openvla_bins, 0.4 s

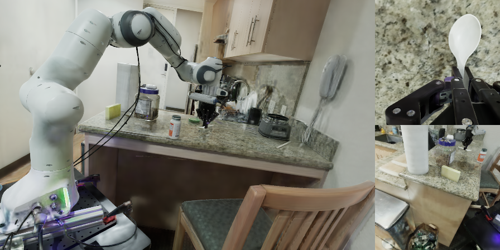R 96 3 1114, -11 94 31, -81 -27 52, 9. Camera 345, 15 -95 -29

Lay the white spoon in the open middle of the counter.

127 134 130 128 128 128 11
